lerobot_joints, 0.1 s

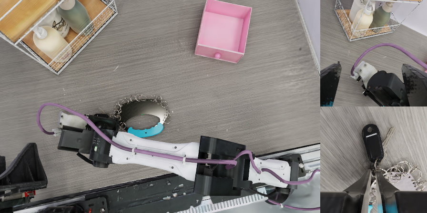R joints 69 140 114 -43 24 -2, 254 153 18, 48 16 -86, 82 -44 38, 10. L joints -11 15 45 -38 -14 -28, 185 292 309, 99 4 -14, 10 -89 44, 85. Camera 149 21 745, 16 -4 -99, -21 -98 1
{"right_j1.pos": 68.7, "right_j2.pos": 139.8, "right_j3.pos": 114.0, "right_j4.pos": -43.0, "right_j5.pos": 23.5, "right_j6.pos": -2.0, "right_grip.pos": 12, "left_j1.pos": -11.0, "left_j2.pos": 15.0, "left_j3.pos": 44.9, "left_j4.pos": -38.3, "left_j5.pos": -13.7, "left_j6.pos": -28.4, "left_grip.pos": 100}

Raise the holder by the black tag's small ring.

{"right_j1.pos": 68.5, "right_j2.pos": 140.8, "right_j3.pos": 115.9, "right_j4.pos": -43.5, "right_j5.pos": 23.5, "right_j6.pos": -2.1, "right_grip.pos": 12, "left_j1.pos": -11.0, "left_j2.pos": 15.0, "left_j3.pos": 44.9, "left_j4.pos": -38.3, "left_j5.pos": -13.7, "left_j6.pos": -28.4, "left_grip.pos": 100}
